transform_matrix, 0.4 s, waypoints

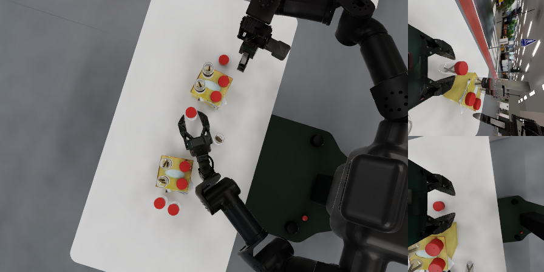R 400 -365 56, -4 17 -98, 17 97 16, 57. L 539 -109 56, 49 -77 -41, -84 -54 -1, 54. Camera 441 39 1372, 2 -6 -100, -95 -31 0
right matrix: -0.985 0.168 -0.040 0.400 0.159 0.972 0.171 -0.365 0.067 0.162 -0.985 0.056; gripper: 0.057
left matrix: 0.215 -0.843 0.494 0.539 -0.348 -0.539 -0.767 -0.109 0.913 -0.007 -0.409 0.056; gripper: 0.054

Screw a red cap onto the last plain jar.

right matrix: -1.000 -0.024 0.002 0.484 -0.024 1.000 0.002 -0.364 -0.002 0.002 -1.000 0.058; gripper: 0.055
left matrix: 0.215 -0.827 0.519 0.487 -0.326 -0.562 -0.760 -0.021 0.921 -0.006 -0.390 0.135
